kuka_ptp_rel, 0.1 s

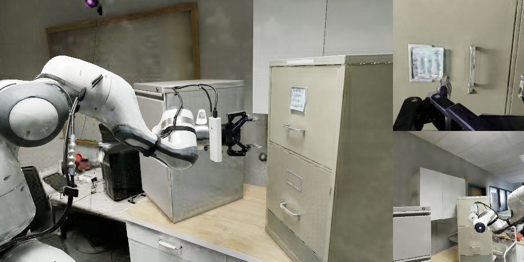R joints 8 -7 -21 -123 -122 135 38, 641 -261 533, 65 -76 0, -1 0 -100, 84. Camera -179 -560 753, 81 54 -24, 55 -84 -4

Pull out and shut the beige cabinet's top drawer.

PTP_REL {A1 -0.01, A2 0.02, A3 0.00, A4 0.06, A5 0.02, A6 0.03, A7 -0.03}
